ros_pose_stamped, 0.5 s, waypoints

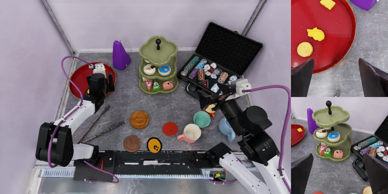R 200 -214 378, 93 37 4, 37 -93 -4, 87. L 377 275 146, 87 16 -47, 16 -99 -4, 74. Camera -163 5 954, 49 4 -87, 2 -100 -3
right_pose: {position: {x: 0.1996, y: -0.2137, z: 0.3780}, orientation: {x: -0.682, y: -0.117, z: -0.706, w: 0.151}}
right_gripper: {position: 0.0870}
left_pose: {position: {x: 0.3774, y: 0.2752, z: 0.1464}, orientation: {x: -0.856, y: -0.058, z: -0.511, w: 0.056}}
left_gripper: {position: 0.0742}

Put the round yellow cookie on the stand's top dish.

right_pose: {position: {x: 0.1996, y: -0.2137, z: 0.3783}, orientation: {x: -0.681, y: -0.117, z: -0.707, w: 0.152}}
left_pose: {position: {x: 0.3724, y: 0.3828, z: 0.0968}, orientation: {x: -0.891, y: -0.003, z: -0.453, w: 0.003}}
left_gripper: {position: 0.0737}
